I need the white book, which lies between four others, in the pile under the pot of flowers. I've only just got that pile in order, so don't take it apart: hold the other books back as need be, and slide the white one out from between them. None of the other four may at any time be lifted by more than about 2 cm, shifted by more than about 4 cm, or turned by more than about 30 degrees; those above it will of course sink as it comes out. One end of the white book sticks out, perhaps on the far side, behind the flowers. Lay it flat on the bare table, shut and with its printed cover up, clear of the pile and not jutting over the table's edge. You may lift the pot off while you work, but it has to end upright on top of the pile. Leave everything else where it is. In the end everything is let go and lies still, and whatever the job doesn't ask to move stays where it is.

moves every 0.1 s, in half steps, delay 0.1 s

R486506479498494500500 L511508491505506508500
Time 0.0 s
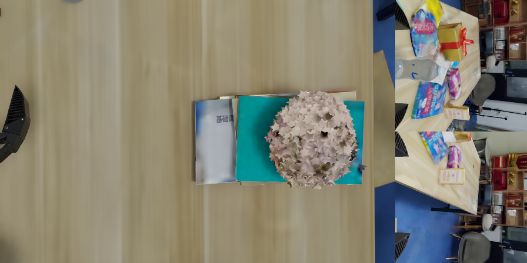C592 R595687270474525593596498527095e589718153 L427690269523527594597501476095e438720151

R471514460498488500500 L521514482513512515500
R455524433496480498500 L528530474515516519493
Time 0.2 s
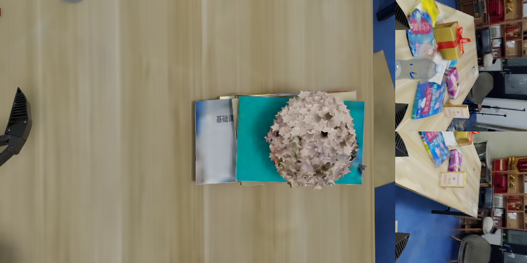C592 R592688268471525592595498531095e589718150 L429690268525524594596507473095e438720148

R440532411494474498500e506490396 L530536470514518521493e481484398
R437534401494474498500e505480380 L530538468514518523491e465474399
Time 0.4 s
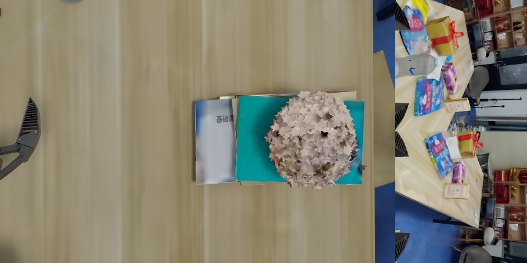C592 R586690260462526589592499539095e588718142 L433692266530519594593516467093e439720139

R439538399494474496500 L529540466514518525493
R433538397494472498500 L535540466516520525492
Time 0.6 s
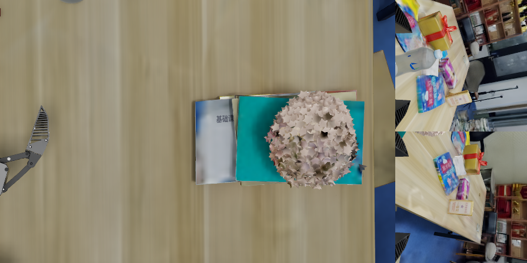C592 R579694250454528584587498548095e588716130 L436694262534515593589527463087e436717129

R431538397492472497500 L537540467516522525494e462466437
R433540399492472497500e511430378 L539542465518522527491e448462446
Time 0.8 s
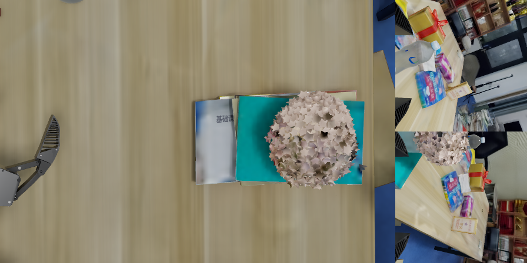C592 R572697239445530578582498558095e587712118 L440697259540512591583538459083e434715123

R431542401494470498500e521416381 L541544463518522529493
R433560433492478495500 L545546461520524530490
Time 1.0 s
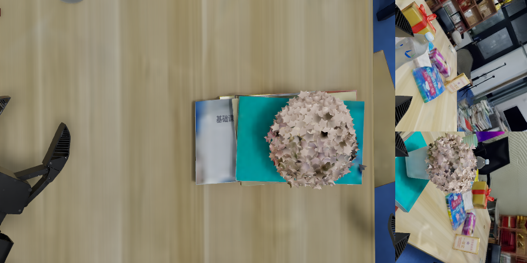C592 R564700229437531572575498566095e587706107 L444700256546509588574550456079e430711118

R426568467492482499500 L545542461524526532493
R440554494496488502500e545476493 L547546457525528536489e462482499
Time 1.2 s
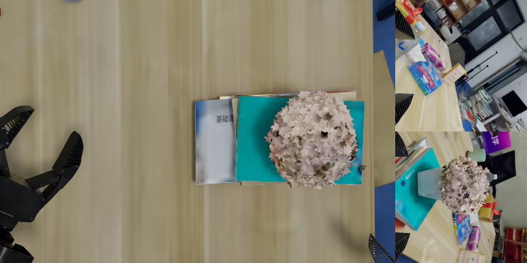C592 R558706224433534566570499572095e589700100 L449703251553507584564563455074e427710116

R461540511e554484508 L549548455527530538492e459484507
R479524507 L554550452527532538488
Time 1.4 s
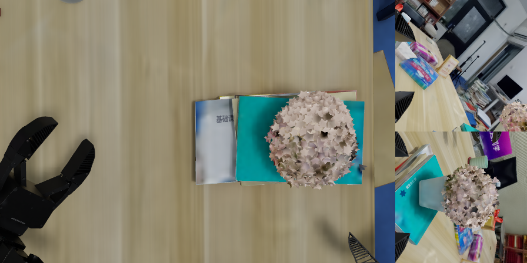C592 R552711224431534564568499573095e593698099 L454707247561506579549576456068e424708116

R492508499 L554546454527532538491
L554542454529532538488
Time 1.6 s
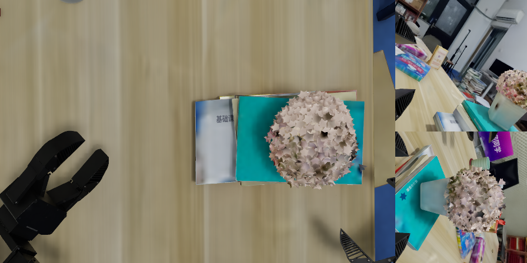C592 R551713224430534563567500574095e595698100 L460712241569508572532586460062e421707118

Re532484500 L551540456531532538491
Re536480501 L553544458531532538488
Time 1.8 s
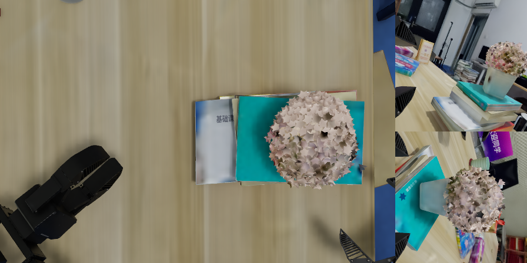C592 R550713225430534564567500574095e596697100 L466717236576511564514594468056e420708121

R502506498 L555542460531530538491
L556552480524522528491
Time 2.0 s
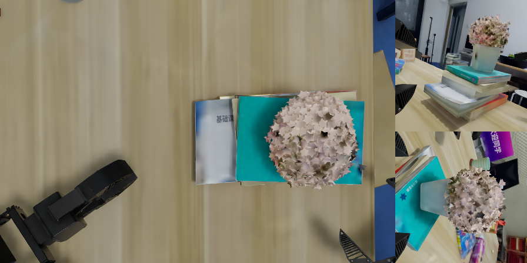C592 R551713224430534563567500574095e599696100 L472723231581516556496597478050e420709124

L556558496517516519495
Re526486502 L546550505509508509500
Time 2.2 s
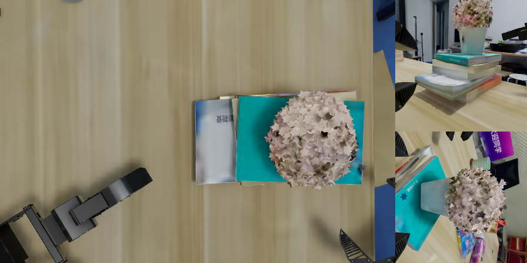C592 R551713224430534563567500574095e599696100 L478729229583520551485598487045e423712126

Re528484502 L531534512
L515518509e493498508
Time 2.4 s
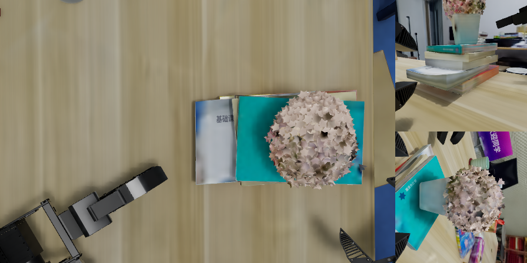C592 R551713225430534563567500574095e601695100 L482734230584521550482598490044e427714128

L506502502e482492501
L500502496
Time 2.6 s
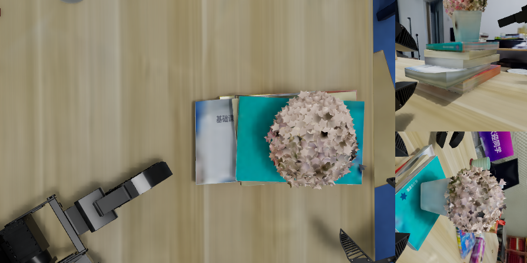C592 R551713224430534563567500574095e601694100 L483735231584520550483598490044e427714129

hold
hold
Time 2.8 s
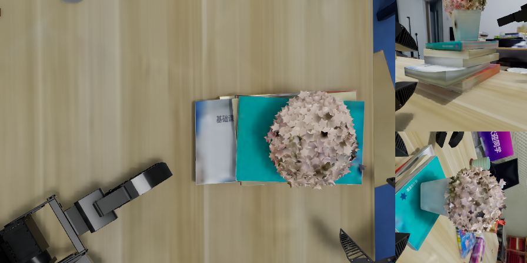C592 R551713224430534563567500574095e602694100 L483735231584520550482598490044e426714129

hold
hold
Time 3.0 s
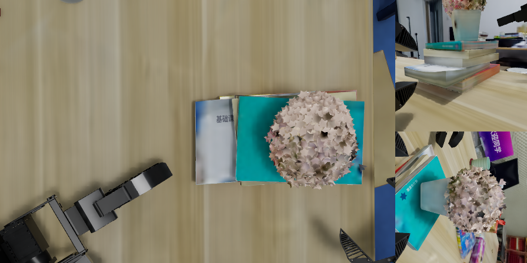C592 R551713224431534563567500574095e602694100 L483735231584520550482598490044e426714129

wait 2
R485506515
R470514530
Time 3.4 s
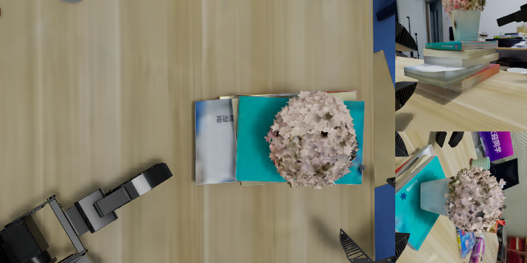C592 R550714225431534564568500574095e602694101 L483735231584520550482598490044e426714129

R453516543500496500500
R444520550
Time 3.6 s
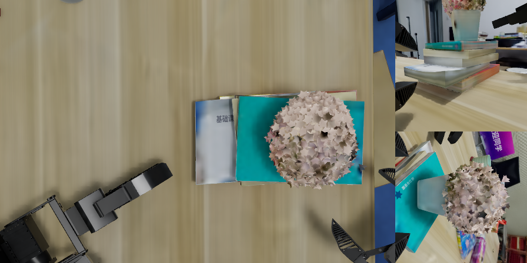C592 R547716229431535563568500574095e603698106 L483735231584520550482598490044e426714129

R444514552502496502500
R444512546
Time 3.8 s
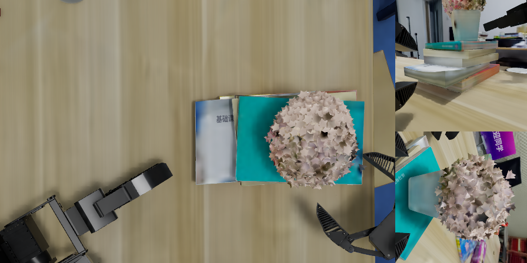C592 R542718234430535563567500574095e604702113 L483735231584520550482598490044e426714129

R451506543
R453502537
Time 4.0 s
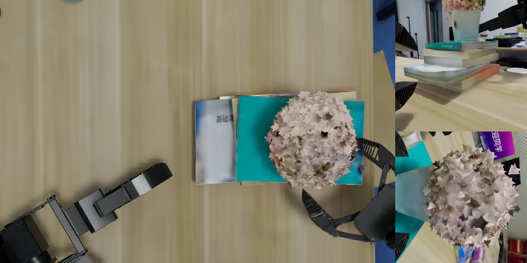C592 R537719239430534562567500575095e604706119 L483735231584520550482598490044e426714129

R460498531
R464498527
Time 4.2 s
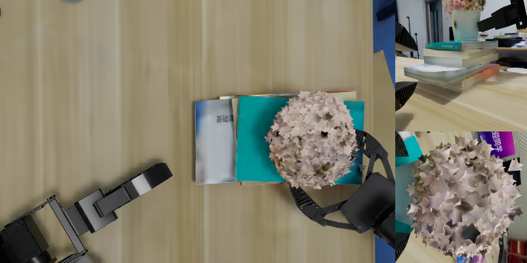C592 R532720242430534562566500575095e603709125 L483735231584520550482598490044e426714129

R479498516500498500460
R492498505500498500460
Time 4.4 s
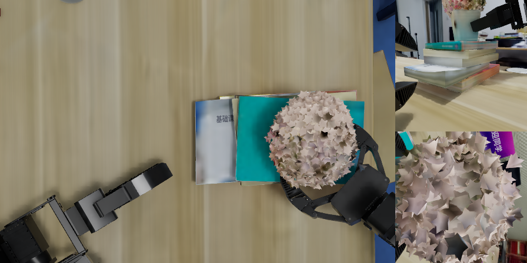C592 R530719245429534562566500575093e602711128 L483735231584520550482598490044e426714129

R496498502500498500460
R496500500500498500460
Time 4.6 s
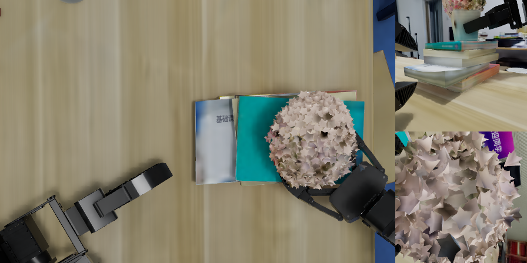C592 R529719245429534562566500575072e602711129 L483735231584520550482598490044e426714129

R498500500500500500460
R498498498500500500460
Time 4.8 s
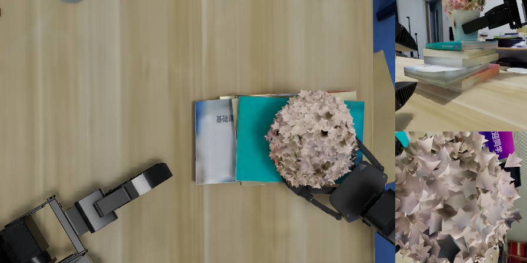C592 R529719245429534562566500575069e602711130 L483735231584520550482598490044e426714129

R498498498500500500460
R499476508500498500490
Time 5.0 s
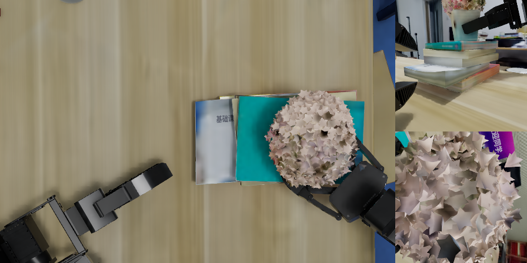C592 R529719245429534562566500575069e602711130 L483735231584520550482598490044e426714129

R501454516500494500490
R513454563504484500490
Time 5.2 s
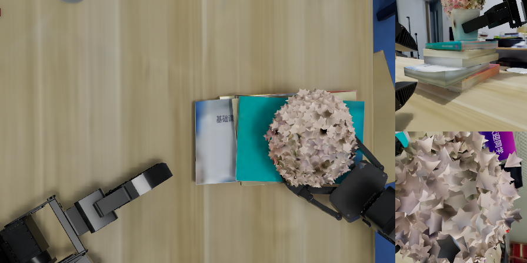C592 R529718246428536560564501576069e602712133 L483735231584520550482598490044e426714129

R526474606504474500490
R541492627504474498490
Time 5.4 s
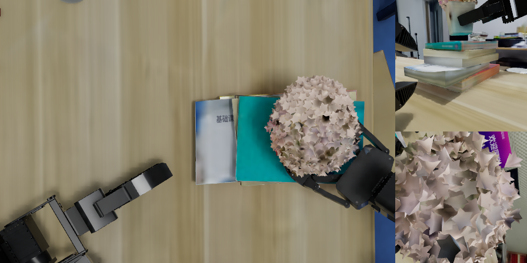C592 R529714252423534553557501582069e604712143 L483735231584520550482598490044e426714129

R535494625502472500490
R530512610500476500490
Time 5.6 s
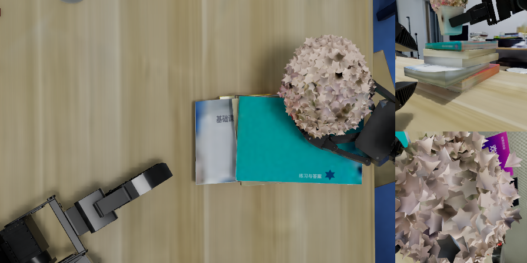C592 R533714264417534545548501588069e607710157 L483735231584520550482598490044e426714129

R529522602502480498490
R520552580500484498490
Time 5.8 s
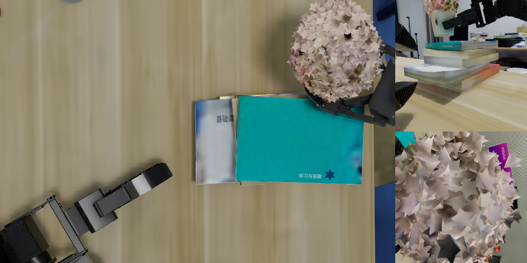C592 R536715275414534537540500592069e607707170 L483735231584520550482598490044e426714129

R517570569500490500490
R509588543
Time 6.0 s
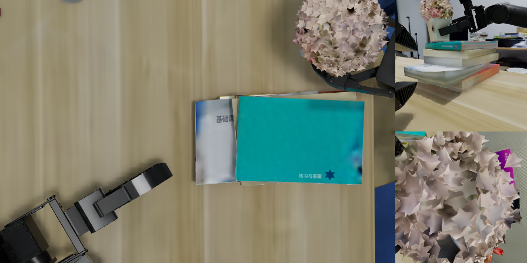C592 R538721283412534533534499594069e605705177 L483735231584520550482598490044e426714129

R506592529
R503588518
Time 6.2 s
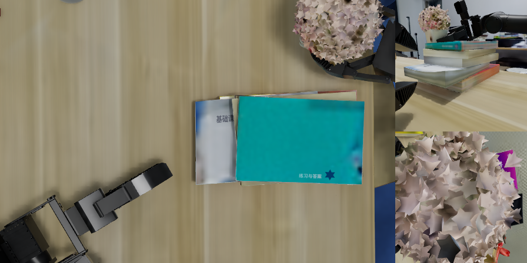C592 R539730287412534532533499594069e602705181 L483735231584520550482598490044e426714129

R503580516
R503554510
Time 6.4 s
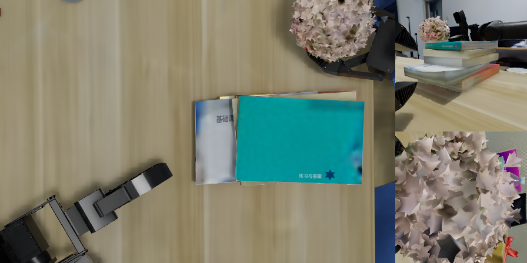C592 R539740288412534531533499594069e599706183 L483735231584520550482598490044e426714129

R500534504
R500512504500500500526
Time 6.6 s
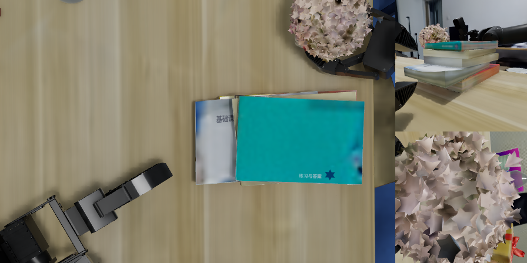C592 R539745289412535531534500594069e596705185 L483735231584520550482598490044e426714129

R498502504500500500527
R498502502500500500524
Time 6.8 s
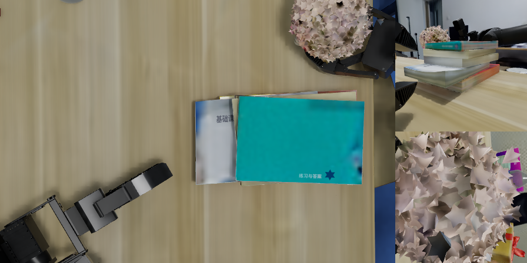C592 R539746289412534532534500594076e596705186 L483735231584520550482598490044e426714129

R498500500500500502512
hold
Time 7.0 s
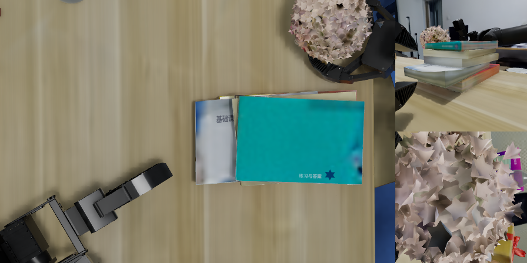C592 R539746289412534531533500594093e596705186 L483735231584520550482598490044e426714129

hold
hold
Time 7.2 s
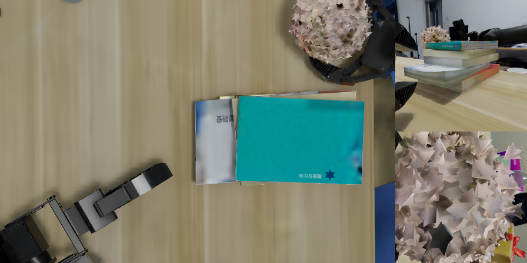C592 R539746289411534531533500594095e596705186 L483735231584520550482598490044e426714129

hold
R523496494
R545492485
R576480473500498496500
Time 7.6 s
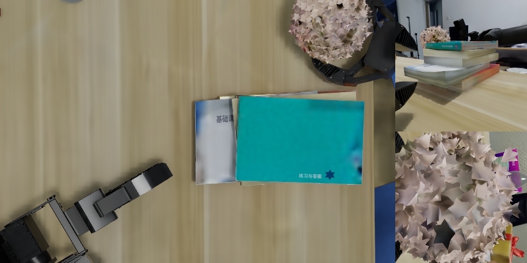C592 R542746288411534531533501594095e597705185 L483735231584520550482598490044e426714129

R589468466499496492500
R569432467497490480495 Le488494501
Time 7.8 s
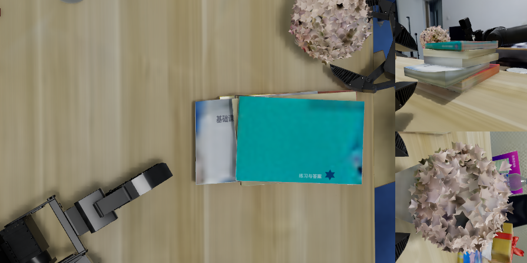C592 R550743285411535530532501595095e602704182 L483735231584520550482598490044e425714129

R537402467494482468495 Le486494501
R510378469497476462490
